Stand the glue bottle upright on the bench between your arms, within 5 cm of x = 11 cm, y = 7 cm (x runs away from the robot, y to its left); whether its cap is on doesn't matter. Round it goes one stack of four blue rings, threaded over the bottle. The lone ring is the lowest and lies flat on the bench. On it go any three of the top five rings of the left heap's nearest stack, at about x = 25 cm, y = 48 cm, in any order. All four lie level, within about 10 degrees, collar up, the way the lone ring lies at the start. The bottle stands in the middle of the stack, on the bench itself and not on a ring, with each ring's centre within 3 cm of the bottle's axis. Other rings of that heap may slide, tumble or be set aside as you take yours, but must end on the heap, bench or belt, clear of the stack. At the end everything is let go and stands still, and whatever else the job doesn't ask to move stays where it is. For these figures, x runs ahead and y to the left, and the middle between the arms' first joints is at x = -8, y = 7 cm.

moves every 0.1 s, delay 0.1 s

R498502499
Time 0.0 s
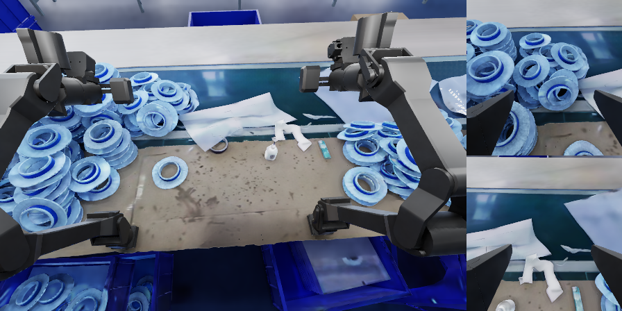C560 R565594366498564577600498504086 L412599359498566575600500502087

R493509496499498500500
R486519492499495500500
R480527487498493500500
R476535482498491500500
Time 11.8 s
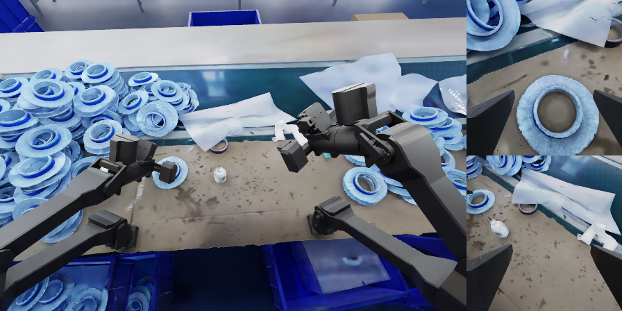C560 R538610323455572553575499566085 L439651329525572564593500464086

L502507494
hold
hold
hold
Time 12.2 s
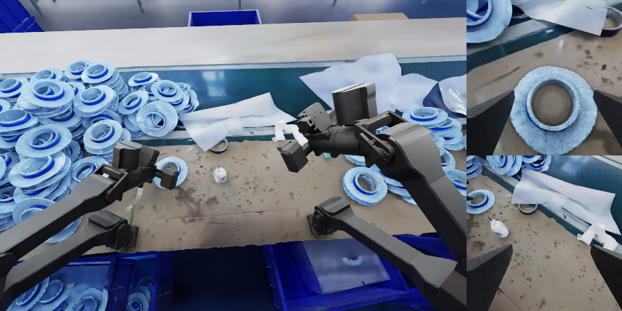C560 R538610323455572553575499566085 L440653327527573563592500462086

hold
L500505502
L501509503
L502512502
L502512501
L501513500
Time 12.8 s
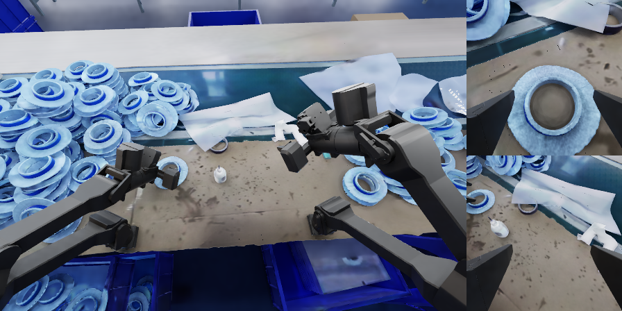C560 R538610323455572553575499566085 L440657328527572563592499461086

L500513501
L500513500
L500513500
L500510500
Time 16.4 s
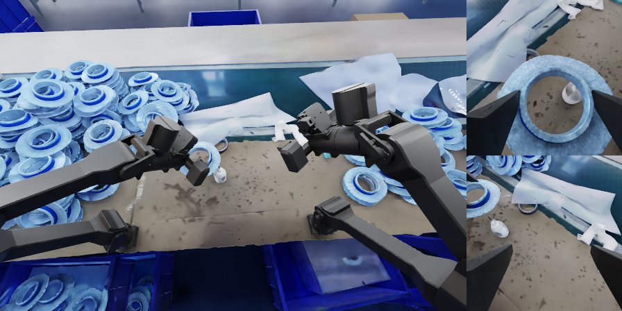C560 R538610323455572553575499566085 L477633324550573546568500426073

L540502492500511500490
L518502496500505500490
L504501500
hold
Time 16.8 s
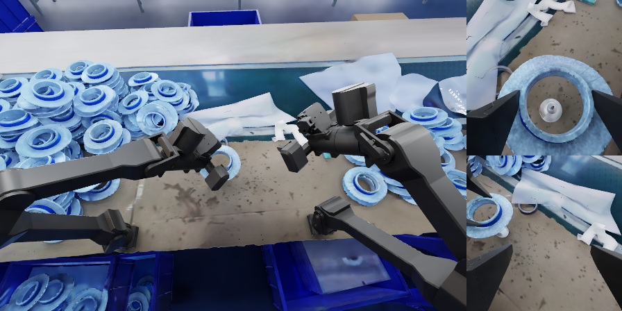C560 R538610323455572553575499566085 L490634321556573539558500418073

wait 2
L499506499
L500512498
L499515499
L499515499
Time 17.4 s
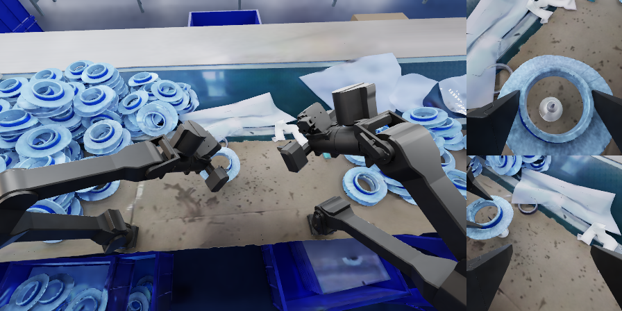C560 R538610323455572553575499566085 L490636321556573539558500418073

L499514500
L500514500
L500515500
L500515499
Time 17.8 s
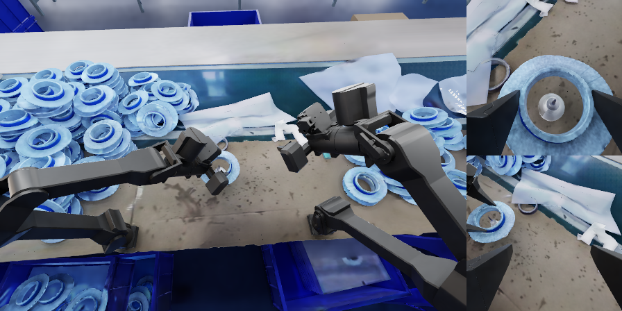C560 R538610323455572553575499566085 L490642321556573539557500418073

L500514500
L500514500
L500515501
L500515500
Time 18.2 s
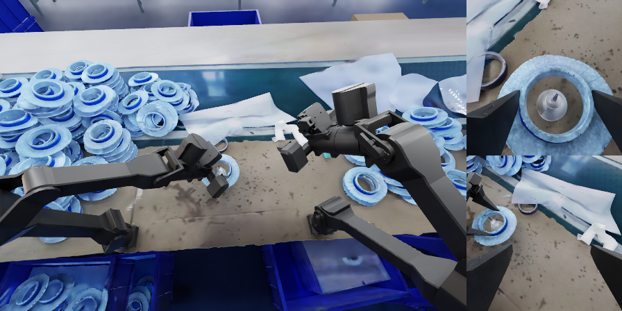C560 R538610323455572553575499566085 L490648321556573539557500418073

L500514500
L500514500
L499515501
L499514501
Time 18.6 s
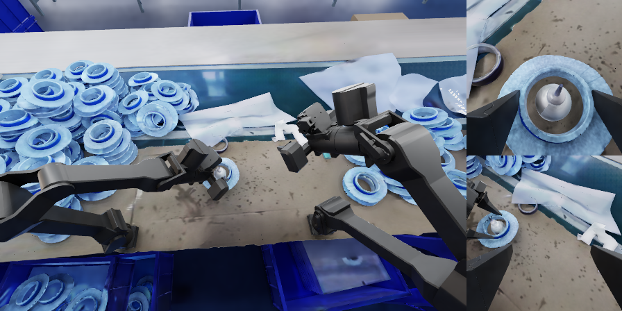C560 R538610323455572553575499566085 L490654320556573539557500418073

L500514500
L500514500
L500515500
L500515500
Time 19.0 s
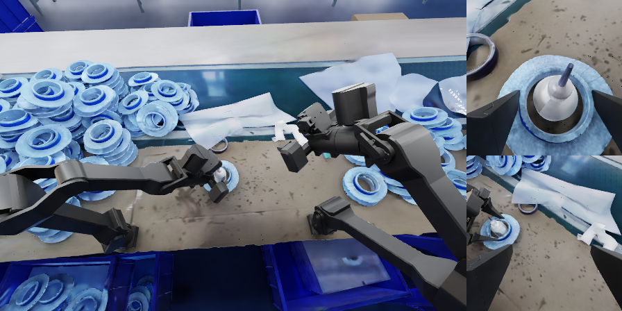C560 R538610323455572553575499566085 L490659320556573539557500418073

L500510500
L499507500
L500505500
L500504500
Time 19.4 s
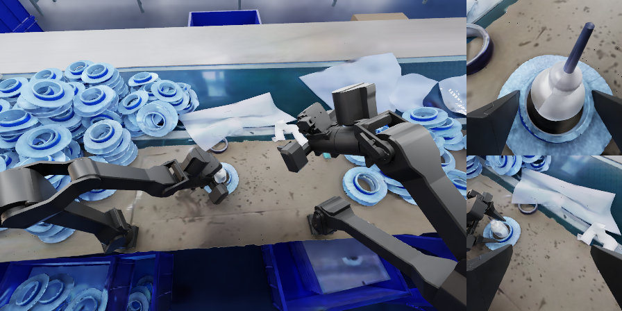C560 R538610323455572553575499566085 L490663320556573539557500418073

L500501500500500500514
L499501500500500500513
L499501500500500500510
hold
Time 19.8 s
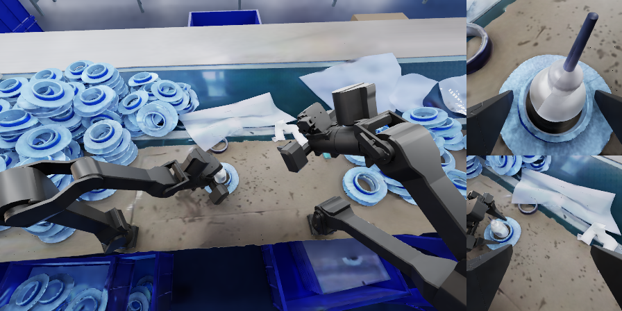C560 R538610323455572553575499566085 L490664320556573539557500418087

hold
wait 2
L498495500
L497491498
L495482497
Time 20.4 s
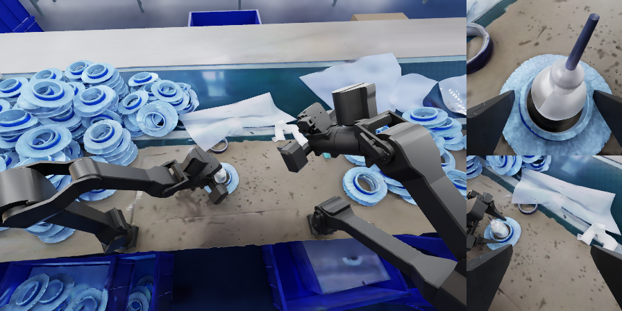C560 R538610323455572553575499566085 L489663320556573539558500418085

L493478496
L488468494
L484460492
L481456491
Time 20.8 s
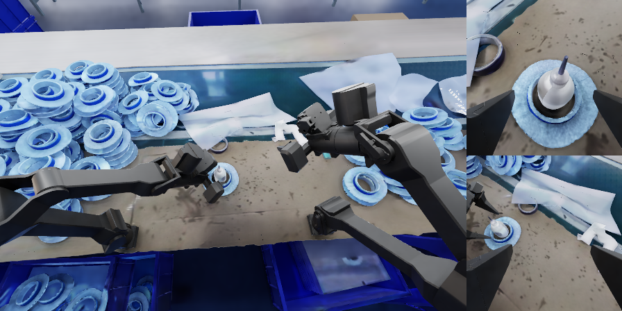C560 R538610323455572553575499566085 L485653319556573539558500418085

L481456492
L484462493
L486468494
L492483497
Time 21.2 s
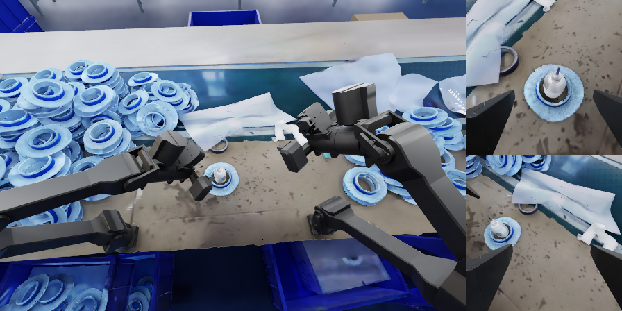C560 R538610323455572553575499566085 L479637316556573539558500418085

L498493499
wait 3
L498499504500497500500
L490500515498491501500
L479498529497482501500
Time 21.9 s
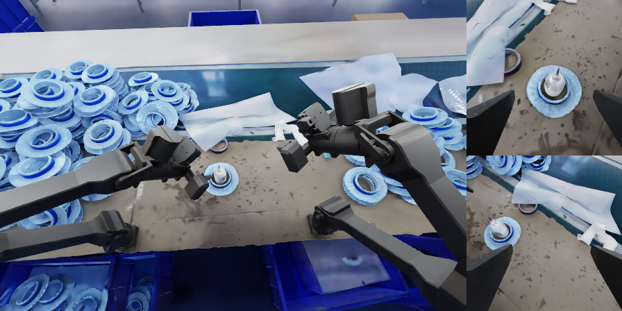C560 R538610323455572553575499566085 L477633316555573540559500420085

L467497541495473501500
L455496550494465501500
L441497554494459502500
L428496552494455502500
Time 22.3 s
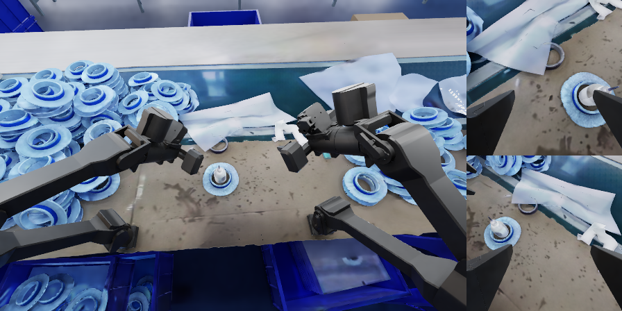C560 R538610323455572553575499566085 L462632333534577553586497449085

L417496547494452501500
L411496538494451500500
L407495527495452501500
L408495516497454501500
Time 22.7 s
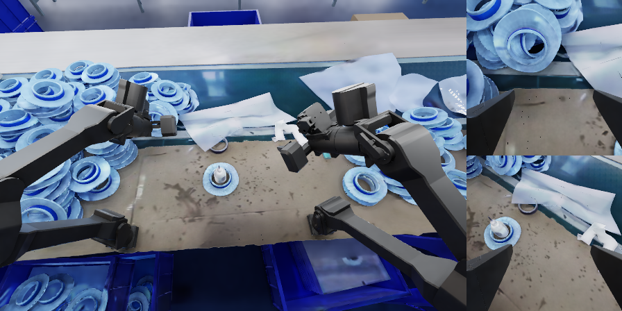C560 R538610323455572553575499566085 L429631351494582557599498514085

L412495507498457501500
L422496499498463501500
L436496494499469501500
L453497492499477501500
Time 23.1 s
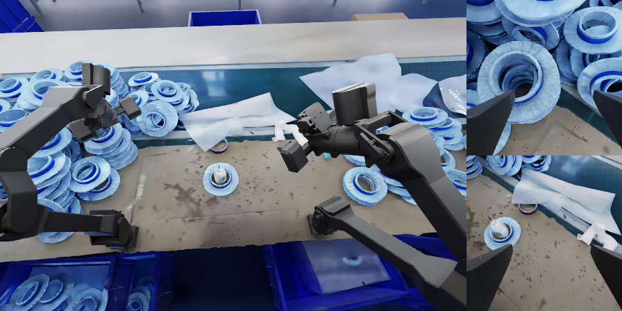C560 R538610323455572553575499566085 L396629353463583542576501565085

L472499494499486500500
L488499497500494500500
hold
hold
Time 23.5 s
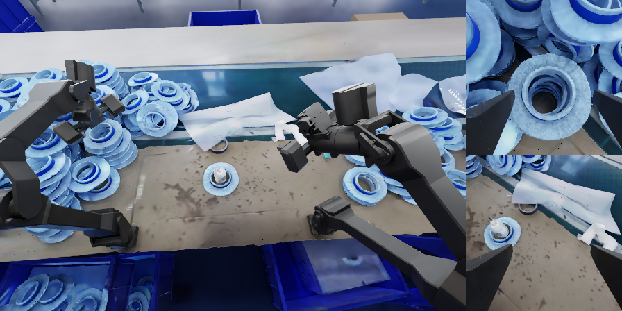C560 R538610323455572553575499566085 L386628351456583534563502577085

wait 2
L497504501
L494508503
L493512503
L494514502
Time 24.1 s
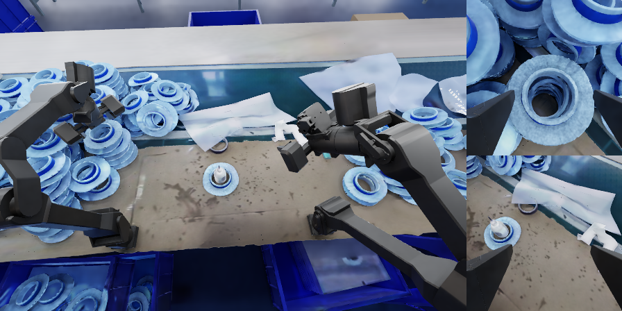C560 R538610323455572553575499566085 L385630352456583534563502577085

L497514501
L499513501
L500509501
L500506500
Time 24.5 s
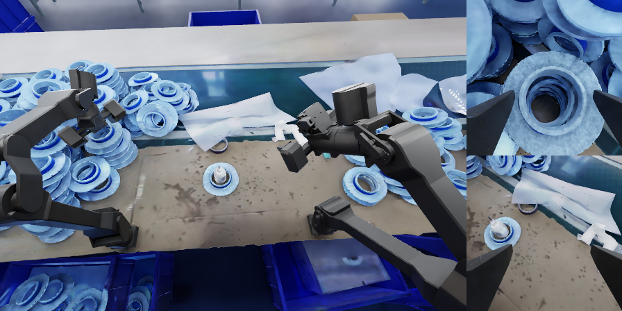C560 R538610323455572553575499566085 L384635352456583534563502577085

L500505500
L499504500
L499502500
L500501500499500500476
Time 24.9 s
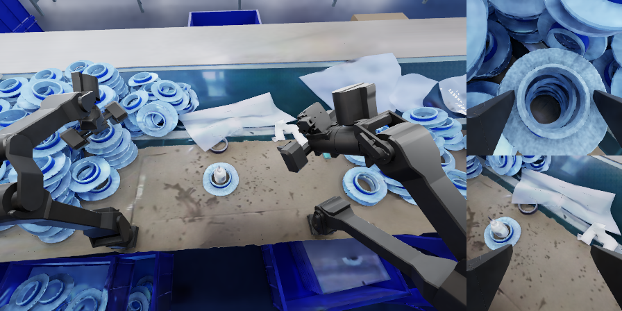C560 R538610323455572553575499566085 L384637352456583534563502577085

L501501500499501500476
L500500500500501500486
L500501500500500500488
L500501499500500500488
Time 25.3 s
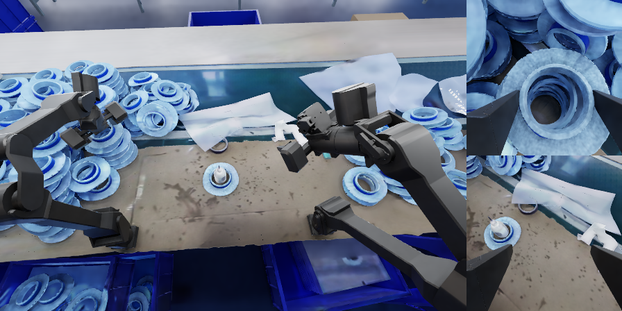C560 R538610323455572553575499566085 L384637352456583534564502577074

L500500500500500500488
L500494500
L501488500500501500490
L506481500500502500490
L510476501500503500490
